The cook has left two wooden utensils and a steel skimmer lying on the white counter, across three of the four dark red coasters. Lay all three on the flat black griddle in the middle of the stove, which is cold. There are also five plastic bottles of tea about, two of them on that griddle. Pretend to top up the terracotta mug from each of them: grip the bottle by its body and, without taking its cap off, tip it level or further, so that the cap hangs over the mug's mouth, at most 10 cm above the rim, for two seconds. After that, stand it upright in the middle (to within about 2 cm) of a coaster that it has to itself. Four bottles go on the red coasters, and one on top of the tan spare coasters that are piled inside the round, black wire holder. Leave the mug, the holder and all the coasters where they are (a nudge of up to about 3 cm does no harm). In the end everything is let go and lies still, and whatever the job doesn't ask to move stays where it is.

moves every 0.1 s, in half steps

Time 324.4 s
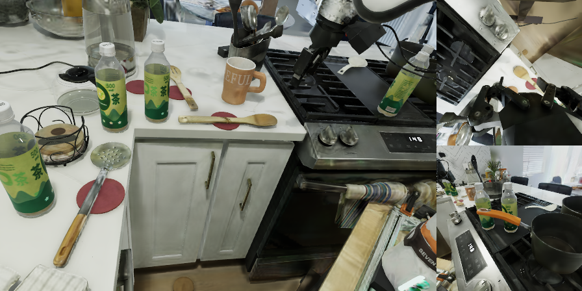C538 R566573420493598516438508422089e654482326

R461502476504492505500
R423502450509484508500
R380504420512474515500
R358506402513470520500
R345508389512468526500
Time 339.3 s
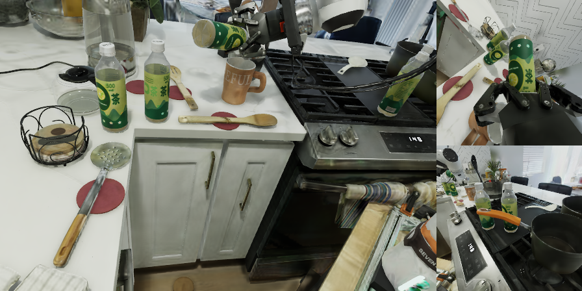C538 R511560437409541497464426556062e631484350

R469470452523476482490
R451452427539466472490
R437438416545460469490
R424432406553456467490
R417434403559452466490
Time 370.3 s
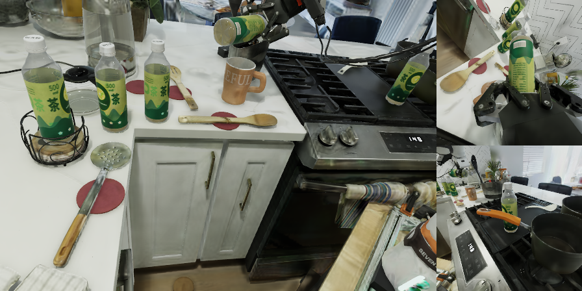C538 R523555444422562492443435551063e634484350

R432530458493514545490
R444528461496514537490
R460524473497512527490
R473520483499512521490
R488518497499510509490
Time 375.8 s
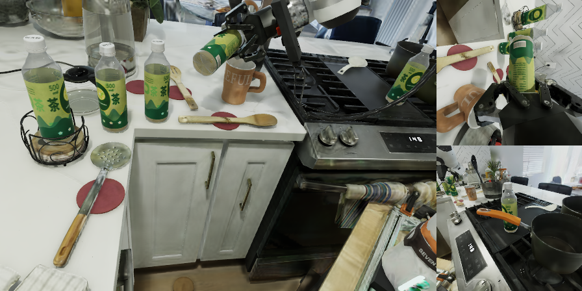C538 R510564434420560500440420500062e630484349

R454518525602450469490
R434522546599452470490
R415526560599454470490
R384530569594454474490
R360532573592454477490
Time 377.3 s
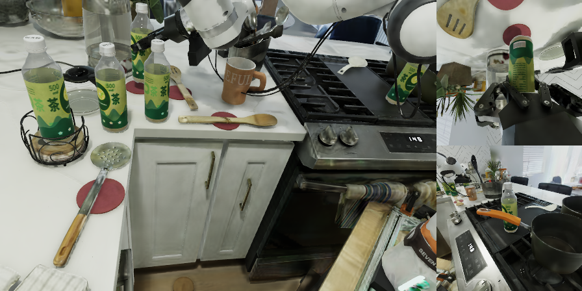C538 R452578451419555521473496404062e588515368

R481540516510498506490
R493534512507502504490
R496518510507502504490
R497506508507502504490
R499500506507502504490
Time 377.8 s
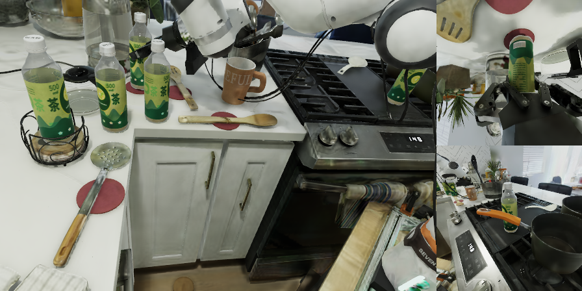C538 R450583452419554521473497404062e586519371

R499498506507502504490
R499500506508502503490
R499500506508502503490
R500502504506502501490
R499502502
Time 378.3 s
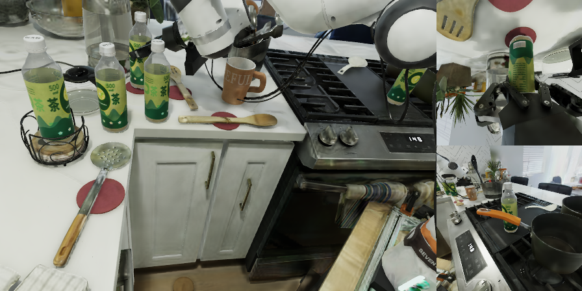C538 R450583453418553523472498404062e586519371

R499502502
hold
hold
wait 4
R501506498
R502512497
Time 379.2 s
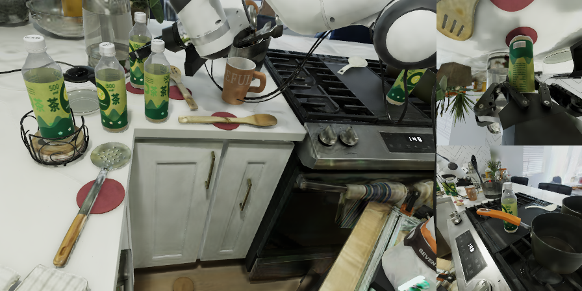C538 R450583453418552523472499404062e586520371

R502512497
R501510498
R503506499500500500527
R503506499500498500527
R503506499500498500527
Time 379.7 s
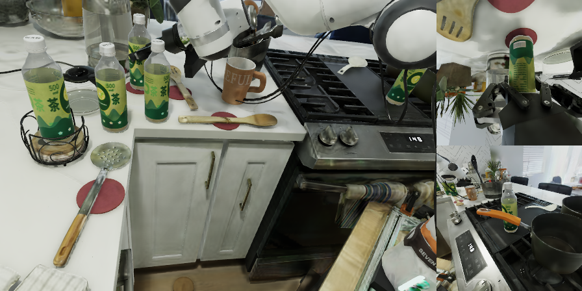C538 R450584453418552523472499404073e586520371

R503506499500500500520
R501506498498500499511
R501506498
R501504498
hold
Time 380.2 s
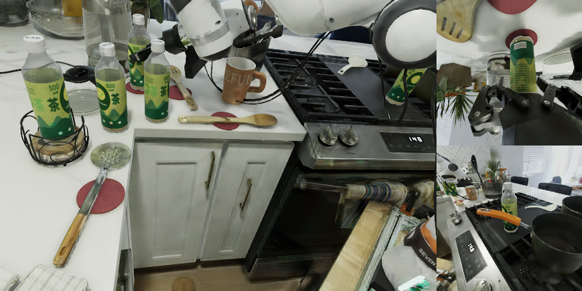C538 R450585453418552523472499404089e587519372

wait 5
R530482490
R558464482
R576454477
R587444470
R593428464496500500461
R595418458490500501461
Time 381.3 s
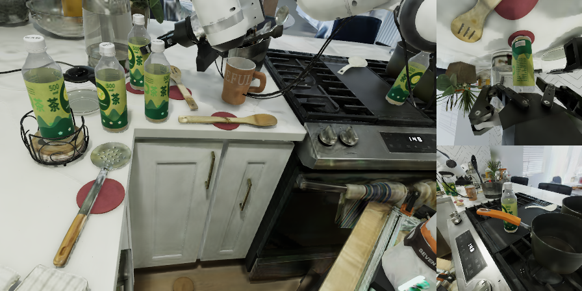C538 R459577453418551524470497405081e593510370

R590392446477498502464
R582370436464498506474
R571366412465490499484
R561372394469482493495
R545400356486466482500
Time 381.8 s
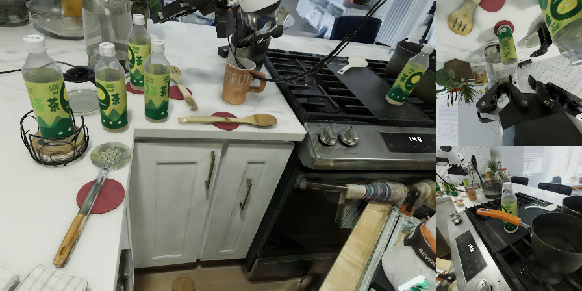C538 R467552442416553510477481405050e606497362

R530424330499452476500
R517456310512440470500
R509478305520432468500
R505502310525430464500
R504518321528430463500
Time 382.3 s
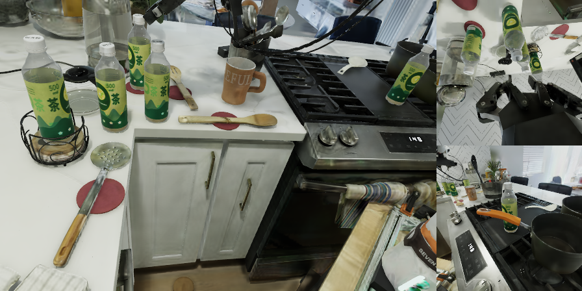C538 R468546407430569484515492401050e612491354

R501530333529430461500
R495540341529430461500
R493550349530430460500
R486560357532432461500
R484570360532434461500
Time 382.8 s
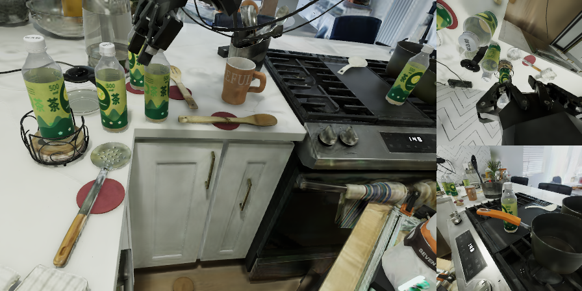C538 R470556375463590475556500417050e607493350

R481576361533434462500
R478580361534434465500
R474584364536434468500
R467588368538434474500
R460594371537432478500
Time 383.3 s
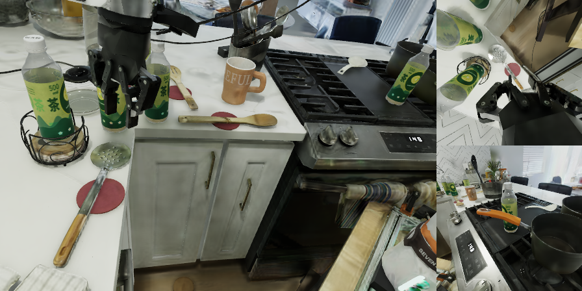C538 R469573347494599491584500446050e592501345

R448600380537430483500
R439606386536430485500
R434600402532434490500
R432594413529438492500
R440572434519450496500
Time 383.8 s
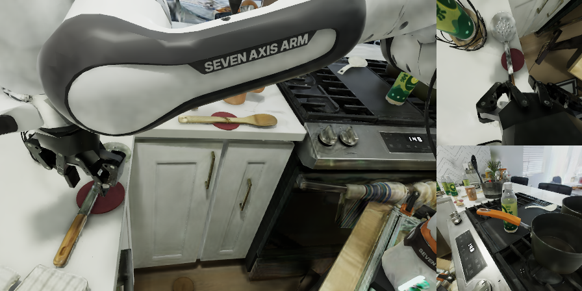C538 R461594326502599514599501484050e578516334

R450552452514460497500
R466520479507476497500
R479498496503488499500
R486486503500492500500
R491484504500494500500
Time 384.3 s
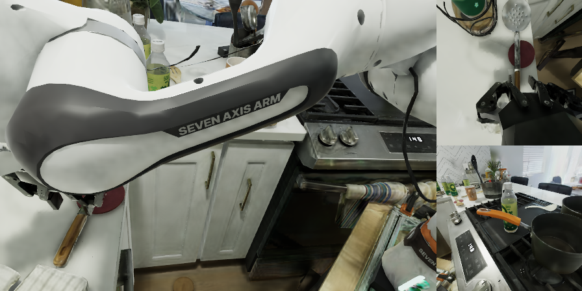C538 R456600322500598519600501494050e573523331

R494488499498494499500
R497492498498494499500
R498494496498494499500
R498496496
R499498494
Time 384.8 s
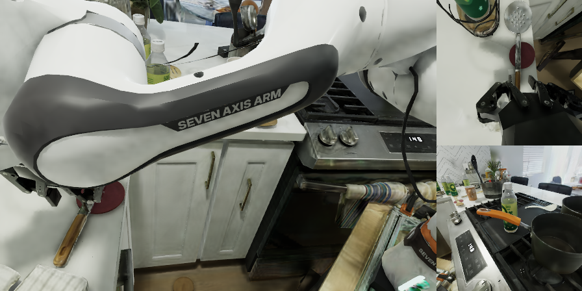C538 R456598323500598519600501496050e573523331

R499500494
R499502494
R500502496
hold
hold
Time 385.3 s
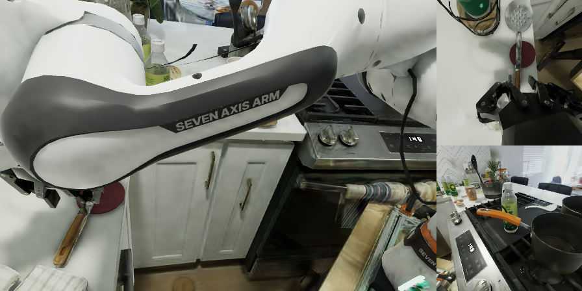C538 R456599322500598519600500497050e573524330

hold
hold
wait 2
R500540500
R498580499500496500500
R498586499
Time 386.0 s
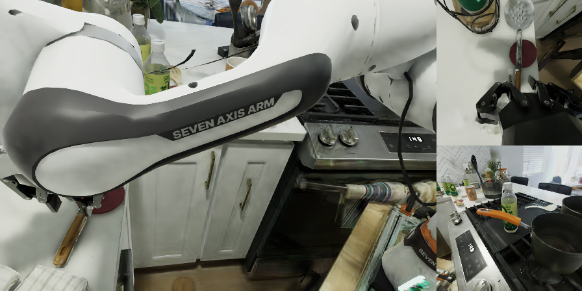C538 R456603322501598518600500497050e572525330

R497578501
R499546502
R498516503
hold
R501496503
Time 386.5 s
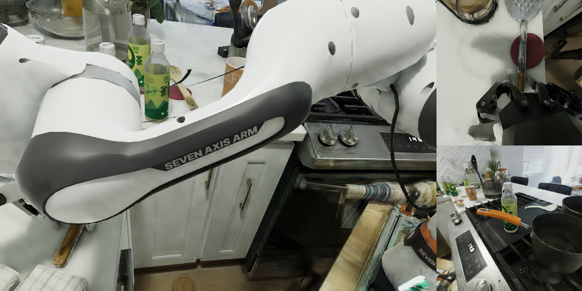C538 R455611322502598518600499498050e571528330

R501496503502500504460
R501496503502500504460
R502498504501500503460
R504498505502500501463
R506498506502500501472
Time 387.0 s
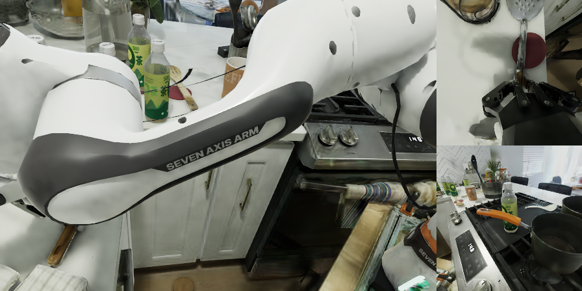C538 R455611322500598518600500498021e571527330

R506498506502502501479
R505498503502502501479
R503498502500502500479
hold
hold
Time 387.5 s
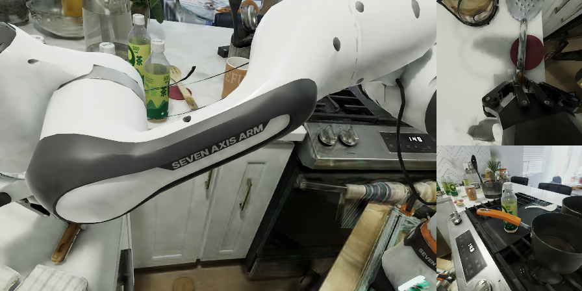C538 R456611323500598519600500498021e572526331

R498498496
R498500496
R498470496
R499438497
R498410499
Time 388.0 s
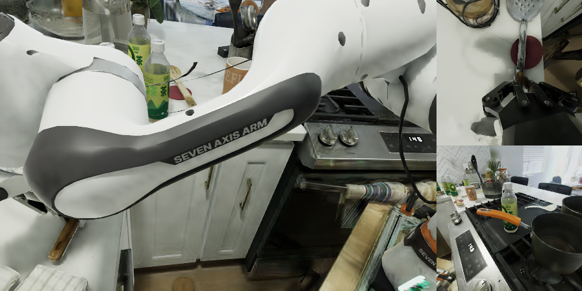C538 R455607322499598519600501498021e573525331

R500392500
R500404500
R501426498
R499462497
R499490497499496494490
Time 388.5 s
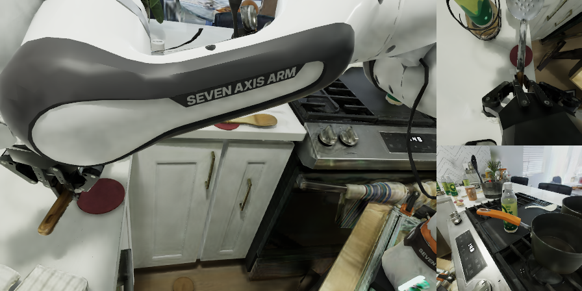C538 R456592323498598519600503495021e575521331

R499504494499496494490
R499506494499494494490
R497506493499494494490
R497506493499494494490
R496506495499494494490
R492504495
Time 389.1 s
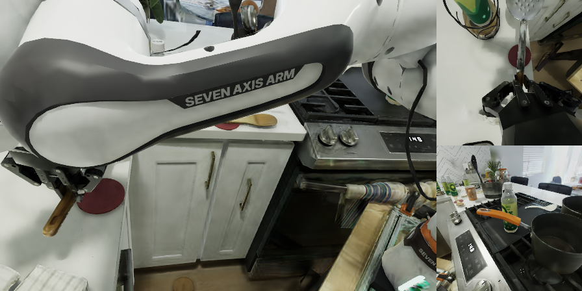C538 R457593323501598519600500497021e574522330

R489500495
R488494497
R491490499
R496490500
R499494502
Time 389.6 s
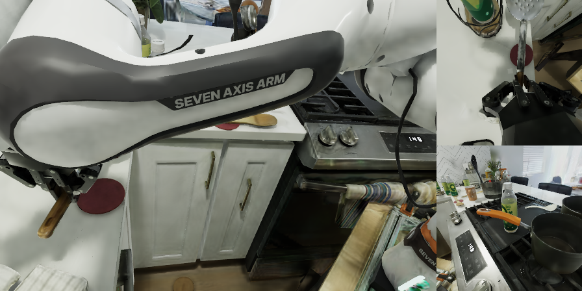C538 R455592322500598518600500498021e573525330

hold
hold
hold
hold
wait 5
R530492528503516499490
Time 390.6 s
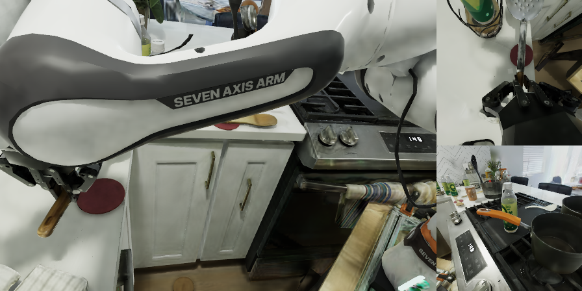C538 R455592322501598519600500498021e573524330

R556480554503530499490
R586466585506548499490
R610452604506558499490
R632444620507566500490
R650442626507570500490
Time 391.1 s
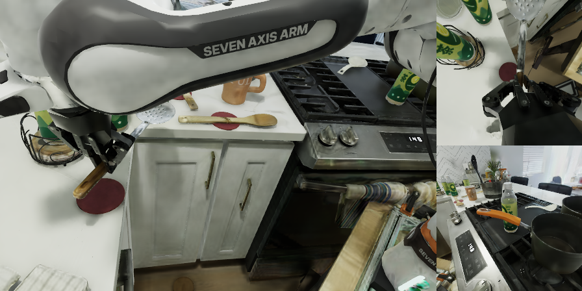C538 R468587340509597521595498468021e581513335

R657446626507572497490
R657450622507570497490
R655456618507568497490
R652458616507566497490
R647462615506564499490
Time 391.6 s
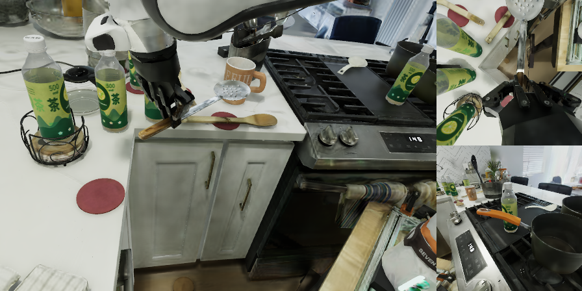C538 R492579367520596518573497431021e597498342

R643462615506562499490
R640464616506560499490
R638466615506558499490
R635470613504558500490
R633472611503558499490
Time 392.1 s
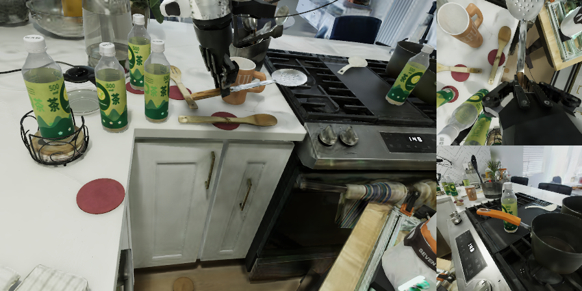C538 R517573394528595511542498409021e610490347

R633474609503558499490
R630476609506558499490
R629480607506558499490
R627484606506558499490
R629488604506558499490
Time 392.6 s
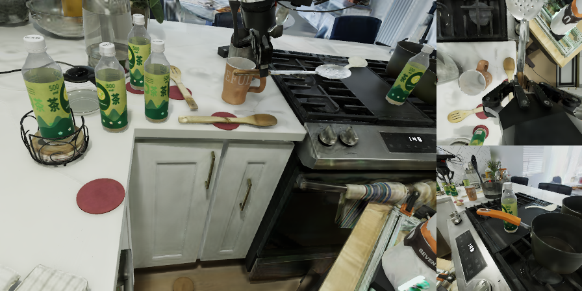C538 R542569419531595501507499400021e618488351

R629490604504558498490
R628494601504560498490
R628498601504560498490
R626504600506560499490
R625508602506560499490
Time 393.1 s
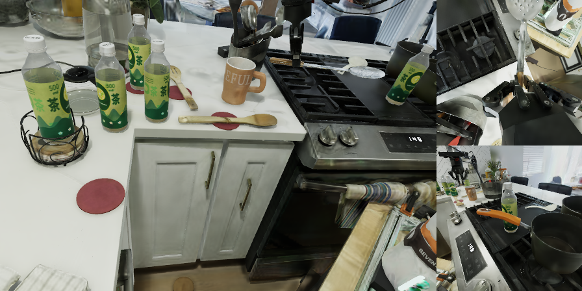C538 R569569442530595491470500405021e623487356

R622516602506560499490
R620524606506558499490
R616530613506558499490
R615534619507558500490
R614538623508558498490
